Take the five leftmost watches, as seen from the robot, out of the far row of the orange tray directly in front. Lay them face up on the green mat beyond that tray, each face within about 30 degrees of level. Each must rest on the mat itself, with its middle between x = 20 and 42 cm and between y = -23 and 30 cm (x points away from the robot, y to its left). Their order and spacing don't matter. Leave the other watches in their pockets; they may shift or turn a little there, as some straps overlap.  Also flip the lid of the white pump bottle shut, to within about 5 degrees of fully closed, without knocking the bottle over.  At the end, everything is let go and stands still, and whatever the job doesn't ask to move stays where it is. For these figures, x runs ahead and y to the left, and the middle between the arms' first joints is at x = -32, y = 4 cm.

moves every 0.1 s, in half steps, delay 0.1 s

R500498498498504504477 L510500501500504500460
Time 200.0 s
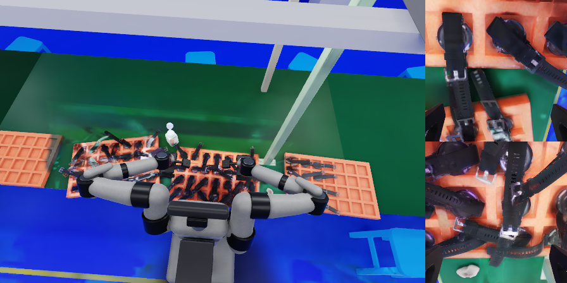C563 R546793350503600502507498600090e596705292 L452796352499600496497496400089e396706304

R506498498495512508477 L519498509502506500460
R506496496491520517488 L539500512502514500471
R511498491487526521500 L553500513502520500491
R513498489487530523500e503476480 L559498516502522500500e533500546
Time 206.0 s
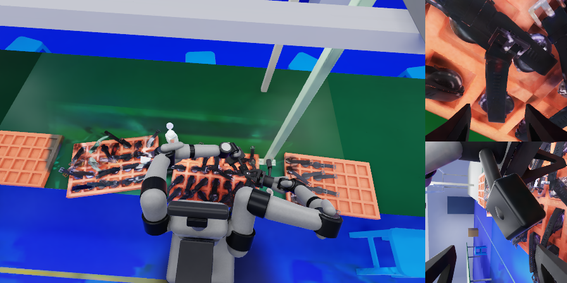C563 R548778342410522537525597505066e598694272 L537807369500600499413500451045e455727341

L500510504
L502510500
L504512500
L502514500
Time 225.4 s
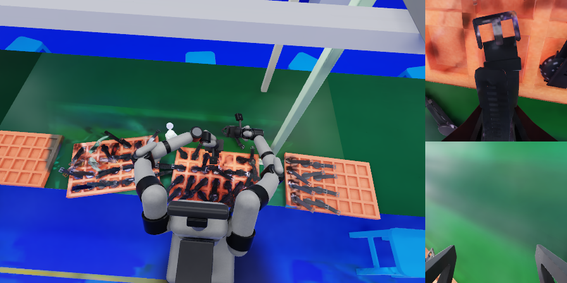C563 R525805422432560543573562528066e571736325 L513800385526596509404526503023e429729335

R455482483484500537500 L476460497504490464490
R464474468486500537500 L477470491504490464490
R471466458486500539500 L475472491504488462490
R483464445486498537500 L477472491504490462490
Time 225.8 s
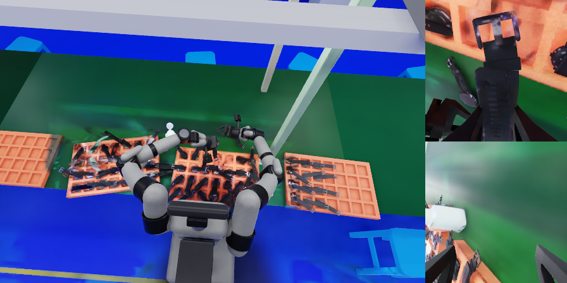C563 R517800418419545538556580523066e571737325 L511793385548587514413548499023e418728330

R493466444486500535500 L476474495506488464490
R492466442484500535500 L478472493506488464490
R486466441484500535500 L479470489504490464490
R486466441484500535500e535518458 L478470493504490464490
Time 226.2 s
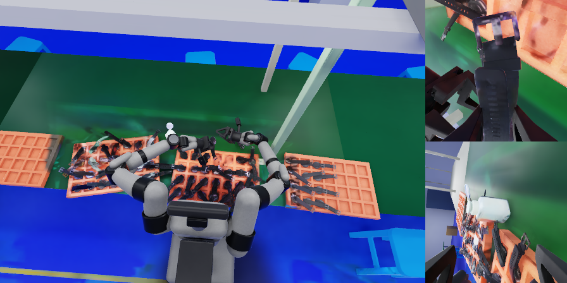C563 R514789407409523535530594514066e579740317 L507786383571568521432573495023e407728321

R488466441484500535500e531516458 L478470493506490464490
R490468442484500535500 L479470491506490464490
R491466444486500533500 L479472491504490464490
R485466445486500533500 L484474493504490464490
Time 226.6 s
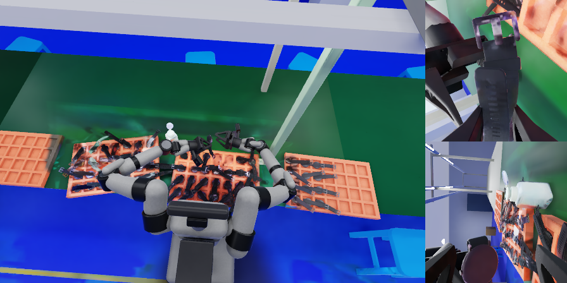C563 R511781396406503533505600505066e585742310 L503779382584546529454589495023e402730315

R481470447486500531500 L486478495504490464490
R490486469491500519500 L494490494503494478490
R481494491495500508500 L498498498503494484490
R470492502496502506500 L502494500505496482490
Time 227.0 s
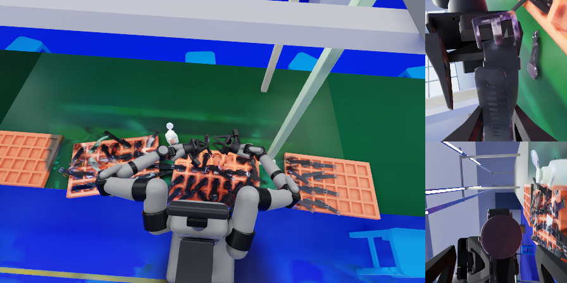C563 R507776389406492532491600499066e587743306 L501777381589530534470595494023e400732311

R464494502496500506500 L502494500503496482490
R464492500 L502500498501496484490
R474496500 L502498502501496490490e499534486
R480500501e492518498 L500500504502496494490e499536484
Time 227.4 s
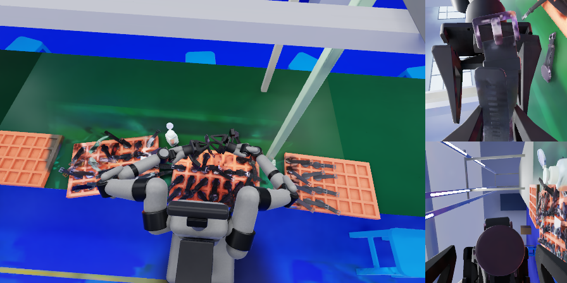C563 R502775390406489533488599498066e585745307 L501776382591518538482598496023e400736310

R482500503e492520498 L504504494500500494490
R482496503 L509506487498502494490
R484500499 L504500496500500494490
R486498503 L502496500e501526488
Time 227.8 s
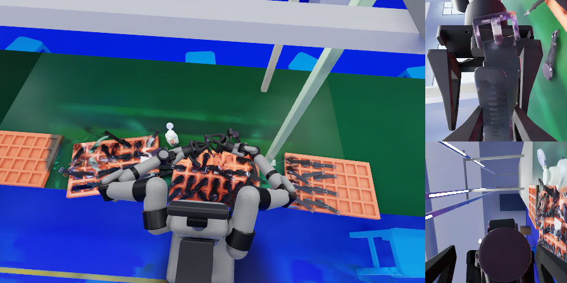C563 R500775391406490533488599498066e584747307 L502777381591515538485599496023e400741308

R486498503 L502496502502498496490e501530486
R486498505 L506502494498500496490
R490500503e494516498 L509504489
R494500500e496516496 L500496504
